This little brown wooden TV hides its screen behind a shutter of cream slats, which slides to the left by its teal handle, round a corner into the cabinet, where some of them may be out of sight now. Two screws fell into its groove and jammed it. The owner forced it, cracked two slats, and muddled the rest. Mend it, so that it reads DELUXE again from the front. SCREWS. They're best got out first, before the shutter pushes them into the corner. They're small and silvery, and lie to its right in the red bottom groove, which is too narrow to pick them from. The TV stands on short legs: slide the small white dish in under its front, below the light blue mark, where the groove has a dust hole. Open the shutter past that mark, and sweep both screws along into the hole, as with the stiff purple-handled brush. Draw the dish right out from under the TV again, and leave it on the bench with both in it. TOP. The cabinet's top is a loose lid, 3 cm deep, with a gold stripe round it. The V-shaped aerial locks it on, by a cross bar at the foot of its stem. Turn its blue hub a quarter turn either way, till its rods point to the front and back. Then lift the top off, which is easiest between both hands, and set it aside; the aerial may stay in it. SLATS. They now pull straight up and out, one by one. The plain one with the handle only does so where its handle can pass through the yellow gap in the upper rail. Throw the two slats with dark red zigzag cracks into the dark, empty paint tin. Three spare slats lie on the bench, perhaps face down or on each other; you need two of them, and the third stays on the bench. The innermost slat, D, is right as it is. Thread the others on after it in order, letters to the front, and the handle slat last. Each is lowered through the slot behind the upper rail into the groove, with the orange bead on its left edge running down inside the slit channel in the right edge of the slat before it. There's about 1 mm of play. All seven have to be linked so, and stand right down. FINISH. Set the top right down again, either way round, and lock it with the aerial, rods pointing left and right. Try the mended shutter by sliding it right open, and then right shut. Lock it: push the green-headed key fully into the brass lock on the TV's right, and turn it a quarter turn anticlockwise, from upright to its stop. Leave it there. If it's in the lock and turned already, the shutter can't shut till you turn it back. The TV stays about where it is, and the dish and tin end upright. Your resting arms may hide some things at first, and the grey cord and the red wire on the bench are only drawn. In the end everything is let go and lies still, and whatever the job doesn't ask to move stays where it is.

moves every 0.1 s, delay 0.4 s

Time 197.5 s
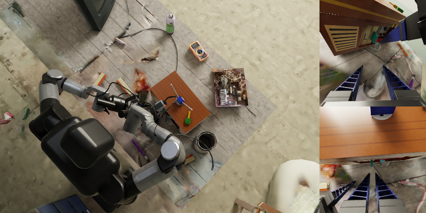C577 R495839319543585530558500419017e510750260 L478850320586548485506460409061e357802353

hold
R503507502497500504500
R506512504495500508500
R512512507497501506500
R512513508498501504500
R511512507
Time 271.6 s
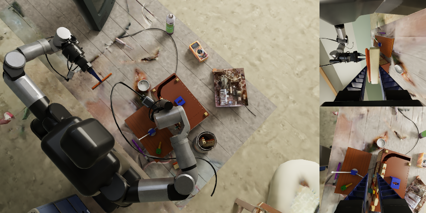C577 R491808320473590535558486580026e521750233 L421799351562536430478593529035e338746354

R452464480510474492500 L492450475513493483490e448546453
R457466482510476492500 L489463488512492488490e460532460
R462469484509479493500e496494510 L490478496509493494490e475520472
R471478488506484495500e497498513 L496493499503498498490
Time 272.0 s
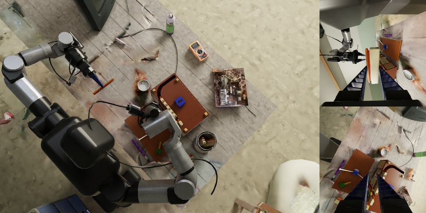C577 R476796314471588537530472591026e521747231 L424795342560528425489596526035e333755352

R479485492504489497500
R490493495502494498500
R497498498
hold
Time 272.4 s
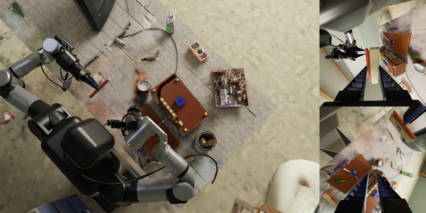C577 R459783307467586538497459591026e519742233 L422784337568527432499593536035e322766341

hold
R509498507506503498505 L500511507503501506490
R519495514511507497505 L499523514505502512490
R533492524518511495505 L499539525509504520490
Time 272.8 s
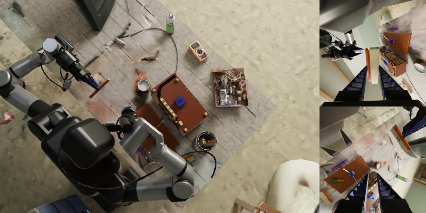C577 R455780305466586538489456589026e519742234 L422784337568527432499593536035e322766342

R543490532523513494500 L499551533511506526490
R546491534525514493500e506519472 L496556534514504528490
R546491534525515493500e506523480 L492560534517500529490
R543493530525515494500 L485560529516496528490
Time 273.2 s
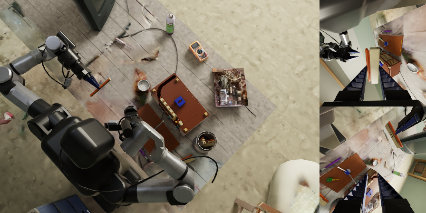C577 R461778310472582551494446584031e520743230 L422791341562539432489590541035e327758346

R542496527525514494500 L480559526516492526490
R531508516522509495506 L475557522515488525490
R522518507520505496506 L473554520514486524490
R511531493511488499507 L468554519518487520490e524489500
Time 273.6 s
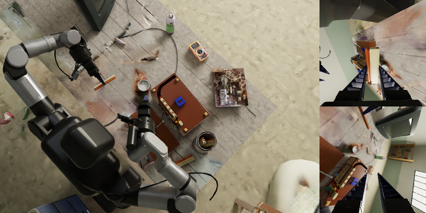C577 R482772326495557582503418557033e522750220 L420814355538573443458569560035e348733354

R503542483503473501500e483496427 L465555517523488516490e531487498
R506548469502468499505e478476433 L470547509520490512490
R501557458503464500500e482466457 L471540505516492511490
R505563447500465500500e488464477 L480531502509496507490
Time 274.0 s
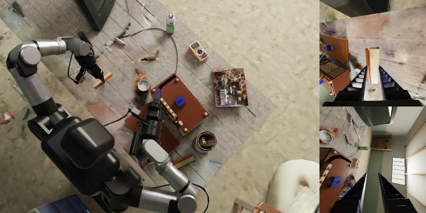C577 R494774333506527596500404527038e522762212 L410838366516594469428533561035e362726355

R511568438496466499500e493474491 L488524498503499504490
R522568431483475496500e492472490 L496520499
R530567430471486493500e490472489 L499518499
R537555439468495490505 L500510499
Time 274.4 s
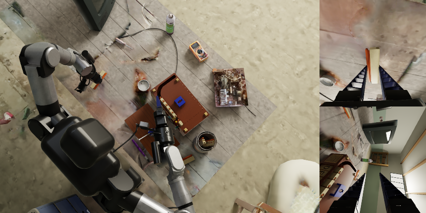C577 R492788326473524593491403523044e518758194 L400856372503600498416504554035e380723355

R536541450472499490505 L500503499
R536535455474499490505
R534533456474499491500
R534533457474499491500
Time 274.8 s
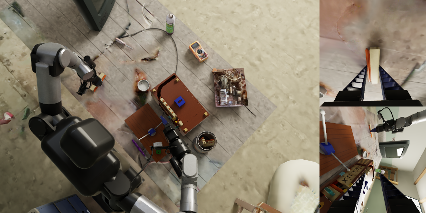C577 R499811303452548573478412543045e515748191 L398863372500600500416501554035e387728357

R533534457474498491500
R533534457474499491500
R533533456474499492500
R531531459476499493500
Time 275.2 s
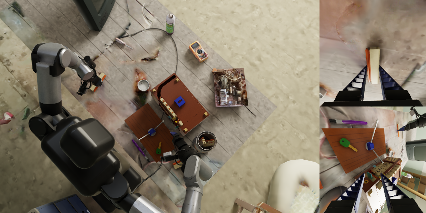C577 R513827283459579546467440573050e514745192 L398863372500600500416501554035e387728357

R529529463477499493500e510515521
R521521472483499494500e507514516
R513514482490500497500
R507507490495500498500
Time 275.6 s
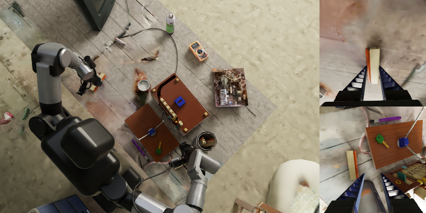C577 R526842264469595511460476588050e518747199 L398863372500600500416501554035e387728357

R502503496
hold
hold
hold
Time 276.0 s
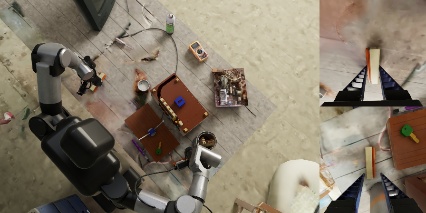C577 R534850254476597490457499590050e521751206 L398863372500600500416501554035e387728357

R498511498 L500501499500500500519
R496521497 L500501499500500500519
R494525495 L500501499500500500516
R495524496499500501500
R497521497
R499519497
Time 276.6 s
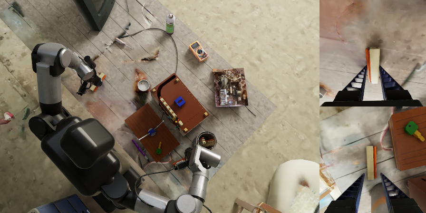C577 R534853253477597490458499591050e521752206 L398863372500600500416500554044e387728357

R500510498500500500460 L500488500
R500503499500500500460 L500477500
R500499500500500500463 L504476498501503497500
R500499500500500500466 L507482495501507494500
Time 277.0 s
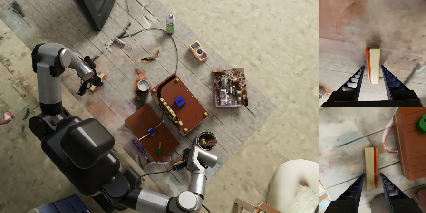C577 R532862252476597489457500590050e522756208 L398864372500600500416500554053e387727357

R500499500500500500466 L513484488502513488500
R500499501500500500466 L519484483504519482500
R500488501 L521483477504521480496
R500478501 L523482477504522480500
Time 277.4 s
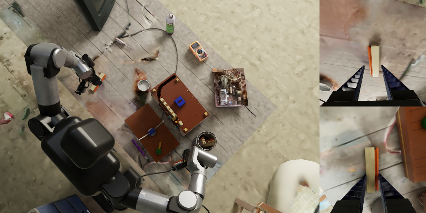C577 R532863252476597489458500591035e522756208 L399856371503600500418502557053e382722354

R494473505501503503490 L525483476504522480495
R487473507502506507490 L526484475504522479500
R476473513504512513490 L527485473504524481500
R467472518506517518490 L532486469506527481500e459536494
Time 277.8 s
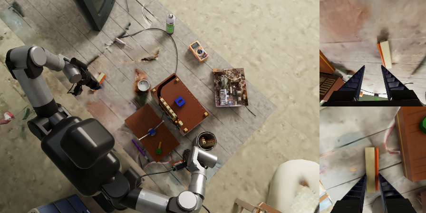C577 R532860251476596488457500591035e522755207 L406849364528596501440516579051e363721351

R464472520506519520490 L536486463507531482500e478530501
R463473519506519520490 L536487461509532485500e492524507
R463473519506519520490 L536488461510532486494
R462473519506519520490 L532491463509529488494
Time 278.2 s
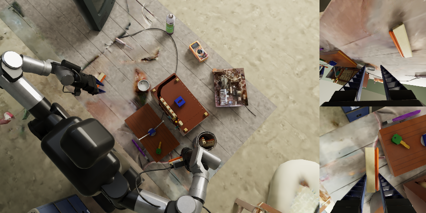C577 R524849256461592497470491595035e521752204 L415844355550587495472521594047e340730347

R465476517505517518490 L530492465508527490495
R468479514504515517490 L530491464509528489500
R476484510503511513490 L531489465510528488500
R484489507502507508490 L529489467509527489500
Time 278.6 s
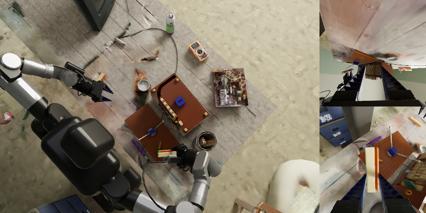C577 R508837264438576519504478597035e519751199 L429839341562576481519509598043e336741350

R492495504501503504490 L529488467511526488500
R497499501 L530487467512526487500
L529485464513525487500e524530514
L529484466514524485500e526530512
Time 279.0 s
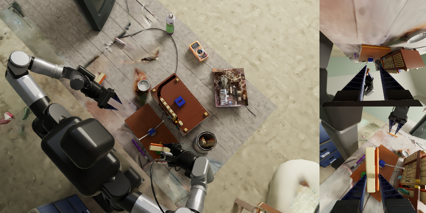C577 R496829270429560536527476593035e517750194 L441835325562570465557491582040e341750357

L527481463513524484494
L527481463514524485494
L527480463514524485495
L527480463514524485500
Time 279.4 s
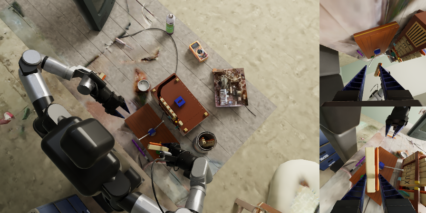C577 R495828271428558538529476593035e517750194 L452830311559567455578465552040e351761363

L528481465514523485500
L528481465514524484500e552513499
L525482468513522486500e550510495
L524483470512519487500
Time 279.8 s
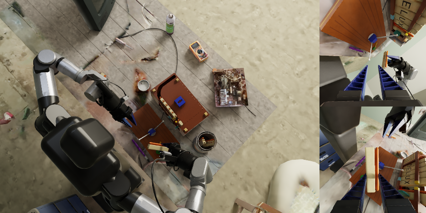C577 R495828271428558538529476593035e517750194 L463823296556564447580441514033e367769367

L519487479509514490500
L513492485506510493500
L506497494503504497500
L502500498
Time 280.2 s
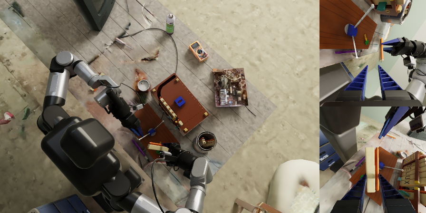C577 R495828271428558538529476593035e517750194 L473815281551563442563427476033e387773366

hold
hold
hold
L504504496
